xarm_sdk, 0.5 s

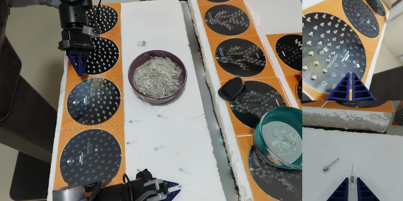R 456 -288 16, 88 20 -42, 22 -98 0, 14. L 169 91 60, 9 -89 -44, -67 -38 64, 6. Camera 381 -323 643, 3 45 -89, 100 -7 0
right.set_servo_cartesian([455.8, -288.5, 16.3, -179.9, -65.0, 12.5])
right.set_gripper_position(118)
left.set_servo_cartesian([169.1, 90.6, 60.0, 124.7, -39.4, -18.0])
left.set_gripper_position(51)

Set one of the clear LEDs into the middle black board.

right.set_servo_cartesian([459.8, -287.3, 6.6, -179.6, -64.9, 12.1])
right.set_gripper_position(69)
left.set_servo_cartesian([169.2, 90.6, 59.9, 124.7, -39.4, -18.1])
left.set_gripper_position(49)
